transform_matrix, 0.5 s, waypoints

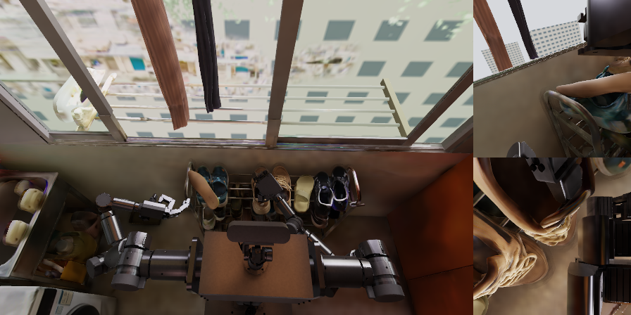R 488 -53 133, 49 7 -87, -86 -14 -49, 0, tips -59 -78 125, -62 -101 125, -33 -84 70, -5 -90 65. L 364 428 184, 92 2 -38, 3 -100 3, 129, tips -62 47 147, -95 192 126, -73 218 119, -11 105 32. Camera -141 36 1354, 54 4 -84, 4 -100 -2
right matrix: 0.156 -0.858 0.489 0.488 -0.988 -0.139 0.071 -0.053 0.007 -0.494 -0.870 0.133; gripper: 0.000; thumb: -0.059 -0.078 0.125; index: -0.062 -0.101 0.125; middle: -0.033 -0.084 0.070; ring: -0.005 -0.090 0.065
left matrix: 0.381 0.027 0.924 0.364 0.034 -0.999 0.015 0.428 0.924 0.026 -0.382 0.184; gripper: 0.129; thumb: -0.062 0.047 0.147; index: -0.095 0.192 0.126; middle: -0.073 0.218 0.119; ring: -0.011 0.105 0.032

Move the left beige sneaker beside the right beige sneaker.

right matrix: 0.136 -0.850 0.509 0.489 -0.991 -0.118 0.068 -0.053 0.002 -0.513 -0.858 0.121; gripper: 0.040; thumb: -0.059 -0.074 0.130; index: -0.063 -0.102 0.127; middle: -0.036 -0.110 0.117
left matrix: 0.381 0.028 0.924 0.364 0.035 -0.999 0.016 0.428 0.924 0.026 -0.382 0.184; middle: -0.074 0.219 0.119
